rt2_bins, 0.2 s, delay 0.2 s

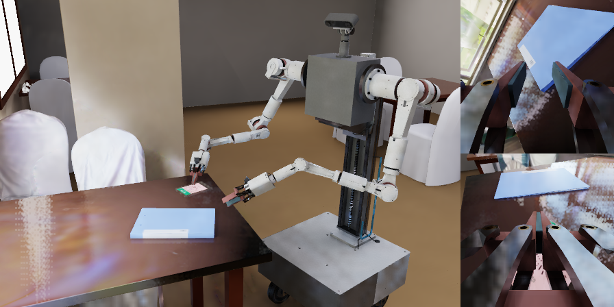R 616 -373 52, 66 65 -39, 69 -72 -3, 0. L 697 12 124, 70 -52 -49, -68 -29 -67, 34. Base. Camera 1575 1203 864, -56 -75 -34, -80 60 0

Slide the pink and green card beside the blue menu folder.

0 127 123 126 128 128 127 255 128 128 128 128 128 128 144 128 128 128
